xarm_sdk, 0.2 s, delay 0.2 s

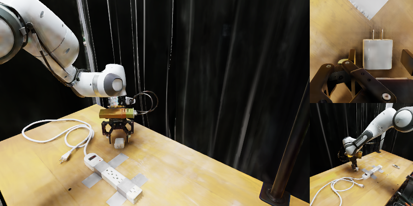R 665 99 19, -20 -18 -96, -70 72 1, 73. Camera 277 -422 515, 71 56 -43, 62 -78 -1
arm.set_servo_cartesian([664.6, 99.4, 18.5, 179.5, -15.9, -135.7])
arm.set_gripper_position(705)

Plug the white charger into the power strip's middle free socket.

arm.set_servo_cartesian([668.3, 100.7, 15.7, 179.8, -15.0, -135.7])
arm.set_gripper_position(703)
